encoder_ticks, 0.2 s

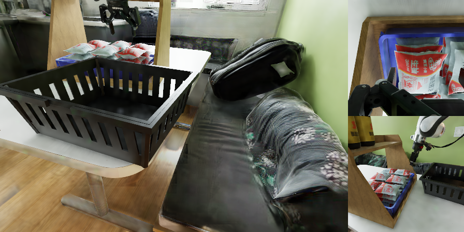R joints -4 28 15 -99 0 142 -22, 716 134 224, 22 16 -96, -50 87 3, 87. Camera 248 -528 323, 67 54 -51, 65 -76 4
2002,2362,2217,919,2050,3663,1795,87

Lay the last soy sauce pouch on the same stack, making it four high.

1961,2217,2231,740,2090,3704,1756,88
